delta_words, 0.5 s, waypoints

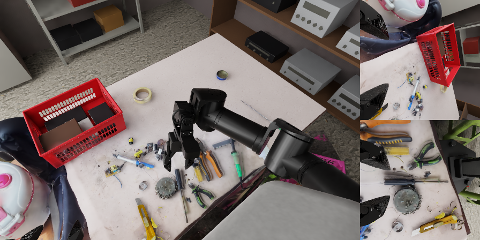R -8 773 300, -8 93 -36, -97 -16 -20, 56. L -335 660 101, -10 59 80, 99 -2 14, 92. Camera 823, 0 83 56, 100 0 0

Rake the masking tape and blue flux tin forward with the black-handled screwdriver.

R left 2 down 27 near 3 tipaway 0 close 24
